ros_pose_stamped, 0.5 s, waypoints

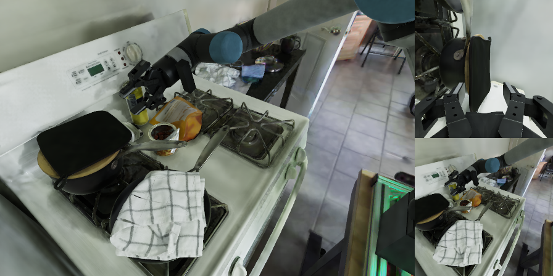R 756 238 180, 10 96 -26, 3 26 97, 55. Camera 324 506 510, 41 -58 -70, -81 -58 1
pose: {position: {x: 0.7563, y: 0.2382, z: 0.1796}, orientation: {x: 0.040, y: 0.792, z: 0.609, w: 0.029}}
gripper: {position: 0.0548}

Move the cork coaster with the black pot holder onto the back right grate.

pose: {position: {x: 0.7599, y: 0.2840, z: 0.1404}, orientation: {x: 0.039, y: 0.792, z: 0.609, w: 0.030}}
